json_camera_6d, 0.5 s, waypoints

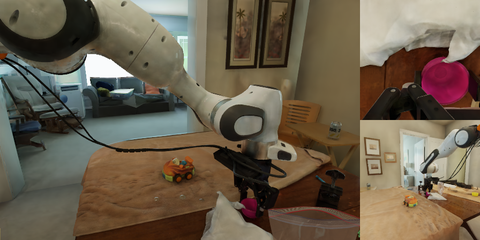R 206 252 573, -1 97 26, -45 -24 86, 59. Camera 420, 0 -96 -27
{"arm": {"position": [0.206, 0.252, 0.573], "rotation": [-0.893, 0.113, -0.435, -0.450, -0.236, 0.861], "gripper": 0.059}}

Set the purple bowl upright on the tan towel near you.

{"arm": {"position": [0.181, 0.190, 0.549], "rotation": [-0.892, 0.116, -0.437, -0.452, -0.235, 0.861], "gripper": 0.019}}
